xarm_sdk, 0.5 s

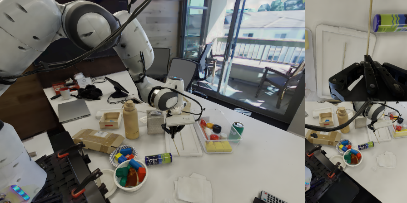R 639 -87 96, 1 0 -100, -83 56 -1, 4. Camera 134 -514 655, 58 68 -46, 75 -66 -2
arm.set_servo_cartesian([639.0, -87.1, 95.6, -179.4, 0.4, -123.8])
arm.set_gripper_position(34)

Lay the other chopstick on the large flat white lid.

arm.set_servo_cartesian([699.5, -47.8, 70.0, -180.2, 0.4, -132.2])
arm.set_gripper_position(2)
